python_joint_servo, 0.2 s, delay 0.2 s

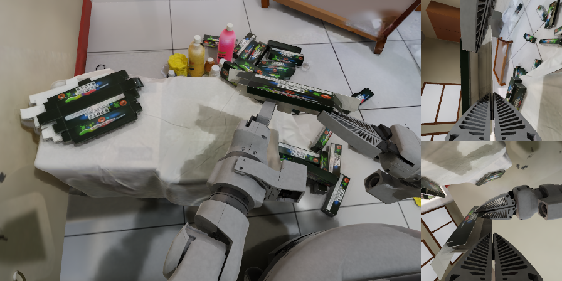R joints -28 -41 -68 -97 -114 -23 -13, 520 135 530, 55 83 10, -77 47 43, 1. L joints 67 57 7 -105 34 -13 -2, 589 208 481, 83 -51 -24, -27 1 -96, 3. Camera 318 392 908, 42 -10 -90, -12 -99 6
right.servo_j([-0.483, -0.722, -1.193, -1.696, -1.990, -0.395, -0.226])
right.gripper.move(0.001)
left.servo_j([1.171, 0.993, 0.116, -1.839, 0.592, -0.235, -0.035])
left.gripper.move(0.003)

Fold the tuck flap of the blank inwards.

right.servo_j([-0.496, -0.714, -1.187, -1.689, -1.996, -0.403, -0.227])
right.gripper.move(0.000)
left.gripper.move(0.000)
